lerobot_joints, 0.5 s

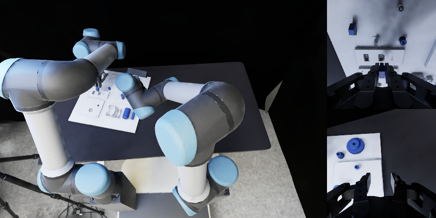R joints -149 -76 121 -156 -111 45, 457 73 129, 47 -14 -87, -31 -95 -2, 38. L joints -188 -62 92 -97 -87 6, 547 324 77, -39 11 -91, -25 -97 -1, 11. Camera -166 -8 1007, 49 -3 -87, -6 -100 0
{"right_j1.pos": -149.3, "right_j2.pos": -76.0, "right_j3.pos": 120.7, "right_j4.pos": -155.9, "right_j5.pos": -111.2, "right_j6.pos": 45.1, "right_grip.pos": 44, "left_j1.pos": -187.9, "left_j2.pos": -61.6, "left_j3.pos": 92.2, "left_j4.pos": -96.9, "left_j5.pos": -86.8, "left_j6.pos": 6.2, "left_grip.pos": 13}

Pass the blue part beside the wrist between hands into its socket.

{"right_j1.pos": -166.6, "right_j2.pos": -99.7, "right_j3.pos": 126.5, "right_j4.pos": -131.2, "right_j5.pos": -100.0, "right_j6.pos": 41.0, "right_grip.pos": 67, "left_j1.pos": -187.8, "left_j2.pos": -60.3, "left_j3.pos": 93.4, "left_j4.pos": -99.3, "left_j5.pos": -86.7, "left_j6.pos": 6.3, "left_grip.pos": 0}
